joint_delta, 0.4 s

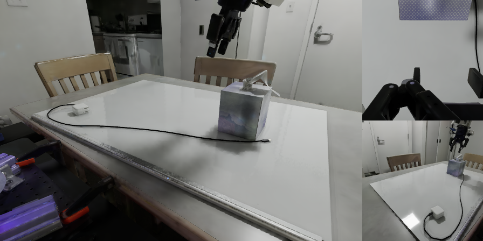R joints -71 31 57 -109 -12 120 -104, 573 -154 223, -1 27 -96, -100 -4 0, 66. Camera 35 -431 302, 72 54 -44, 60 -80 -1

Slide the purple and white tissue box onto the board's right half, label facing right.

R500500500503500500500501
